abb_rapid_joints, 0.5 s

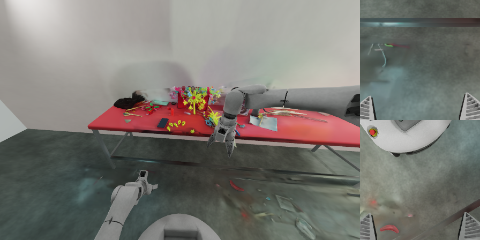R joints 48 -54 -109 -104 0 8 76, 491 -200 142, 0 0 -100, 56 83 0, 119. L joints 67 0 -1 -102 0 55 1, 438 245 -195, 50 3 -87, 2 -100 -2, 119. Base. Camera 46 28 646, 83 1 -55, 3 -100 3
T_ROB_R: MoveAbsJ [48.3,-54.4,-109.5,-103.6,-0.1,7.5,76.4], vmax, fine, tool0;
T_ROB_R: g_MoveTo 118.6;
T_ROB_L: MoveAbsJ [66.8,0.4,-0.7,-101.9,0.0,54.9,0.9], vmax, fine, tool0;
T_ROB_L: g_MoveTo 119.2;
Set_base [0.0,0.0,0.0];

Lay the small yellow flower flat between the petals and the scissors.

Set_base [23.8,-8.2,1.6];
